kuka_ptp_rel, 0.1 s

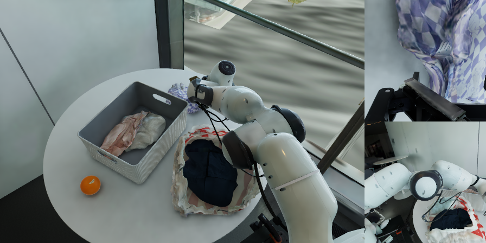R joints -8 71 -16 -59 32 154 64, 838 -263 32, 46 -9 -88, 87 -15 47, 87. Camera 60 336 969, 56 -33 -76, -51 -86 0

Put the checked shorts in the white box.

PTP_REL {A1 0.07, A2 0.17, A3 -0.20, A4 0.31, A5 -0.22, A6 -0.23, A7 0.38}
GRIP(47.0)
